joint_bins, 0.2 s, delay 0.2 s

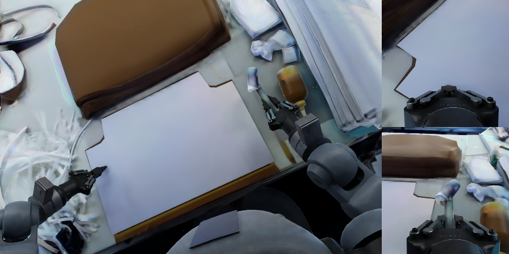R joints -99 57 28 135 32 -31 17, 383 -214 78, 82 14 -55, 17 -99 0, 17. L joints 89 -29 -45 -100 -22 18 55, 374 352 11, 37 -53 -76, -81 -58 0, 0. Camera 138 -60 897, 29 10 -95, -31 -93 -19

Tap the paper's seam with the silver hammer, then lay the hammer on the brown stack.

128 128 127 129 128 127 128 0 128 128 128 128 128 128 128 0
